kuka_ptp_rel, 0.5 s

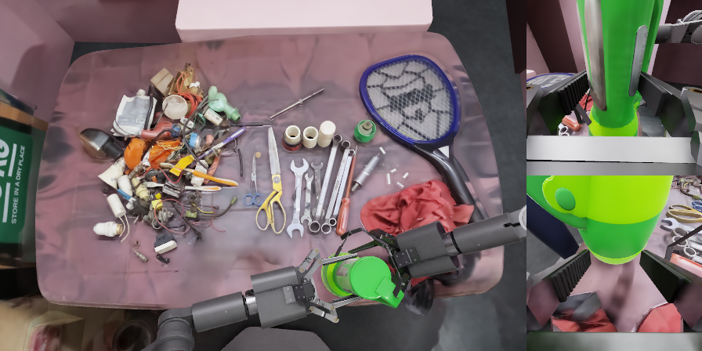R joints -52 75 77 -50 67 105 -107, 495 -165 28, -28 71 -65, 93 37 0, 68. L joints -101 -90 145 -95 -53 24 43, 484 -140 152, 31 -95 -11, -95 -31 0, 61. Camera 493 -10 806, 25 8 -97, 7 -100 -7

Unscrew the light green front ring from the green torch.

R: PTP_REL {A1 -18.71, A2 -3.93, A3 8.11, A4 -29.03, A5 2.91, A6 -9.50, A7 23.43}
R: GRIP(64.8)
L: PTP_REL {A1 16.49, A2 -12.96, A3 -5.04, A4 -4.58, A5 31.93, A6 0.67, A7 -10.18}
L: GRIP(20.6)
